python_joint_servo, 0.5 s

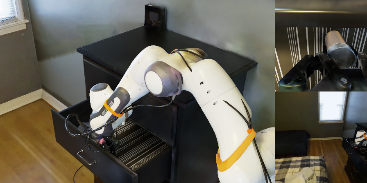R joints 0 48 0 -98 -11 146 97, 658 -9 -341, 0 -9 -100, 100 1 0, 44. Camera -290 695 678, 63 -58 -52, -68 -74 0
arm.servo_j([-0.003, 0.830, 0.006, -1.715, -0.190, 2.544, 1.702])
arm.gripper.move(0.044)

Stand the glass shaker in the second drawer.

arm.servo_j([-0.009, 0.834, 0.011, -1.721, -0.186, 2.555, 1.696])
arm.gripper.move(0.075)
